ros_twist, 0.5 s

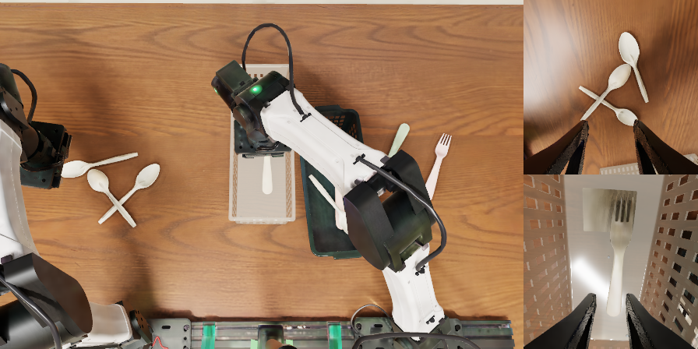R 356 17 75, 10 -2 -99, 3 -100 3, 27. L 282 371 172, 10 5 -99, 99 -13 9, 40. Camera 25 31 888, 32 -1 -95, 0 -100 1

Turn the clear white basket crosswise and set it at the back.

right_twist: {linear: {x: -0.090, y: 0.110, z: 0.015}, angular: {x: -0.14, y: -0.91, z: 0.06}}
right_gripper: {position: 0.052}
left_twist: {linear: {x: 0.001, y: 0.000, z: -0.004}, angular: {x: 0.00, y: 0.02, z: -0.01}}
left_gripper: {position: 0.040}
